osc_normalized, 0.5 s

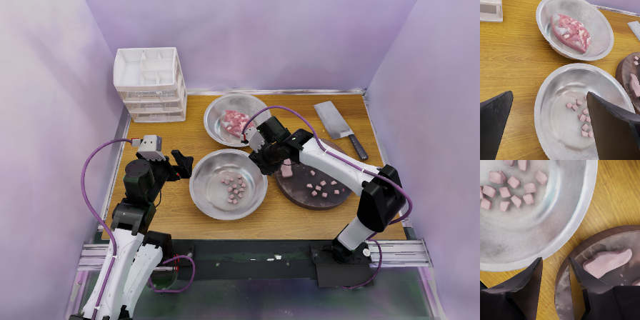R 272 -49 140, 27 39 -88, 84 -54 2, 29. L 251 236 247, 94 -25 -25, -17 -94 30, 86. Camera -169 45 965, 50 -1 -87, -1 -100 0

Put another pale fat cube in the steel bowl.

[-0.052, -0.434, -0.012, -0.009, 0.016, 0.383, 0.32, 0.000, 0.000, 0.000, 0.000, 0.000, 0.000, -1.00]
